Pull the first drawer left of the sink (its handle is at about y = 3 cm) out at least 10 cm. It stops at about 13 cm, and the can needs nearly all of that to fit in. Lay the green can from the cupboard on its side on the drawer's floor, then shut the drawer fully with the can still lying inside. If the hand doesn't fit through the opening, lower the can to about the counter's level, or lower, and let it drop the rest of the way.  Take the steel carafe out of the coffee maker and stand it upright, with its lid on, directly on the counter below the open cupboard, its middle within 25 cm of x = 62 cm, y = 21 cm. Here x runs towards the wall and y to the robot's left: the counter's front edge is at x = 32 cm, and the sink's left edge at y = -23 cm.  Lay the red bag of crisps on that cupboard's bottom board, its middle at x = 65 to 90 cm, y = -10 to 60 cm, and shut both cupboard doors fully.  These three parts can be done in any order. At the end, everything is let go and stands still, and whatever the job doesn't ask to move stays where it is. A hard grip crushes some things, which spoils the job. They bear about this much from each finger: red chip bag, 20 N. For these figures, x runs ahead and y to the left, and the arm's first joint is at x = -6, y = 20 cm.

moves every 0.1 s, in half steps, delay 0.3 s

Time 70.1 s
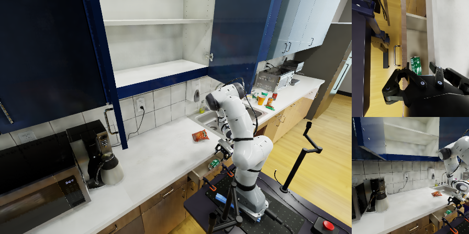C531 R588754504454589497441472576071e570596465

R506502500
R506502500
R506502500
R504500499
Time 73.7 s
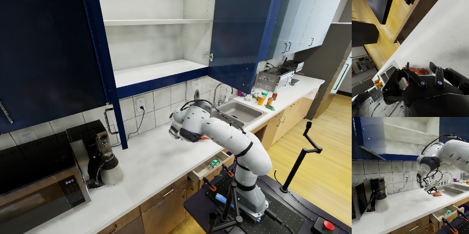C531 R549729533564576511423564498071e526614427

R494522538497490472500
R499524535496492476500
R500526531495494480500
R499528525493496481500
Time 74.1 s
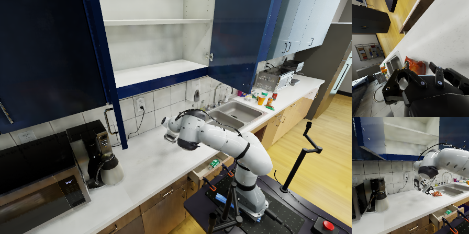C531 R543728539574563521437577490071e521625425

R501528519492498483500
R500530515492498485500
R501532513492498485500
R501532513492496485500
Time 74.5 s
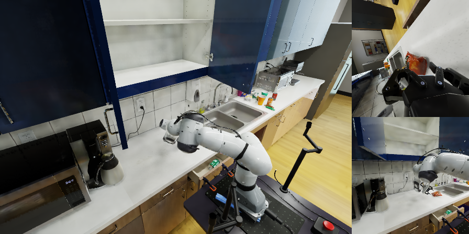C531 R542728544578558525443582489071e521631427

R503532505491498487500
R504530499490500491500
R508528494490502493500
R508526492490502493500
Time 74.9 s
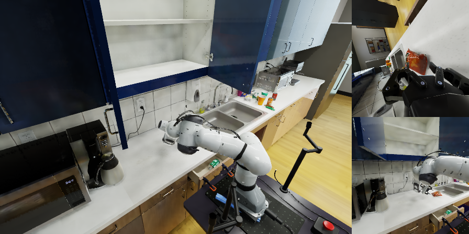C531 R541729547580553528448584488071e520635429

R508526492489502495500
R509526490489502495500
R508524494491502495500
R505518495493500496500
